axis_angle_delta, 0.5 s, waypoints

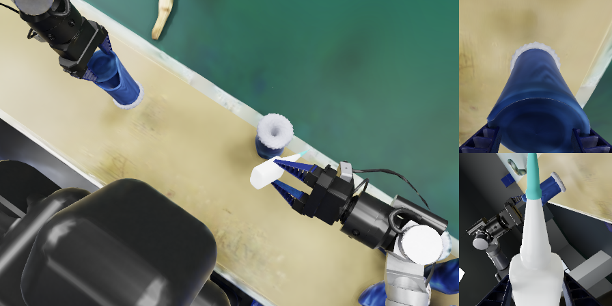R 322 -92 273, 1 98 -19, -54 -15 -83, 48. L 316 375 205, 3 -20 -98, 98 18 -1, 60. Camera 149 -102 1029, 19 14 -97, 56 -83 -1

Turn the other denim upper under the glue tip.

right position: 0.1 0.3 -0.1; rotation: -0.17 -0.18 -0.97 0.1; gripper: 0.4
left position: 2.6 -4.6 1.4; rotation: -0.07 -0.29 -0.95 58.3; gripper: 1.9
